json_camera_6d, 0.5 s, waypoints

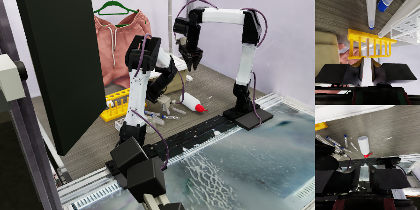R 165 -181 1308, -10 82 57, 91 -16 39, 25. L -89 -50 1302, -57 52 64, -43 47 -77, 24. Camera 723, 0 -85 -52
{"right": {"position": [0.165, -0.181, 1.308], "rotation": [-0.414, -0.551, 0.725, 0.905, -0.164, 0.392], "gripper": 0.025}, "left": {"position": [-0.089, -0.050, 1.302], "rotation": [0.703, 0.709, 0.046, -0.427, 0.473, -0.771], "gripper": 0.024}}

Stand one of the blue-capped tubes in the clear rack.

{"right": {"position": [0.164, -0.149, 1.315], "rotation": [-0.909, -0.190, 0.371, 0.417, -0.435, 0.798], "gripper": 0.025}, "left": {"position": [-0.219, -0.066, 1.249], "rotation": [0.775, 0.557, 0.300, -0.038, 0.513, -0.857], "gripper": 0.024}}
